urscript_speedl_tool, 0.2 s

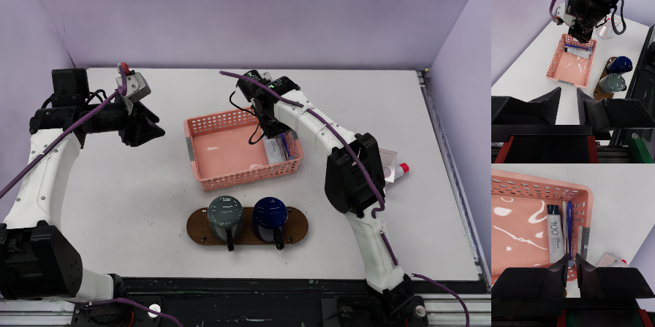R 88 851 616, 19 85 48, 91 -34 24, 17. L -203 687 518, 80 41 43, 47 0 -88, 33. Camera 952, -1 86 52, 100 1 0

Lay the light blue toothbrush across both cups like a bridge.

speedl(in_tool([0.000, -0.001, 0.002, 0.03, 0.01, -0.02]), a=5) # right
rq_move(205) # right
speedl(in_tool([0.000, 0.000, 0.000, 0.00, 0.00, 0.00]), a=5) # left
rq_move(155) # left
